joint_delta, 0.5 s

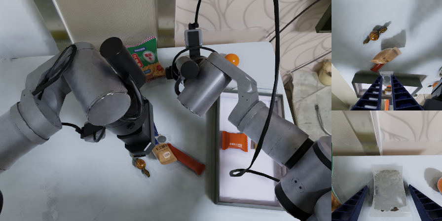R joints -69 -18 46 -52 -23 57 -40, 636 -78 14, 69 1 -72, 1 -100 0, 85. L joints -72 46 -48 -95 85 87 -62, 391 38 108, -1 -26 -97, 100 0 -1, 18. Camera 155 34 768, 42 -4 -91, -8 -100 0

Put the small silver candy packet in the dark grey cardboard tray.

R535444496326506603544500 L500500501500500500500495
